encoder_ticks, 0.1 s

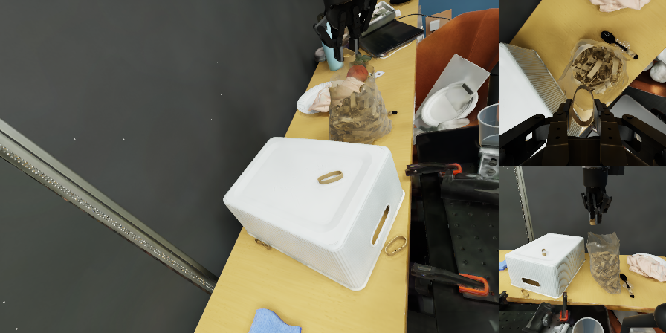R joints -213 -85 100 -114 -84 6, 551 -168 332, 20 -1 -98, -62 -78 -12, 25. Camera 295 380 577, 70 -43 -57, -71 -52 -48
-376,1076,3183,751,1092,2121,25

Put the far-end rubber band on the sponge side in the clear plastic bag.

-380,1137,3201,672,1092,2120,15
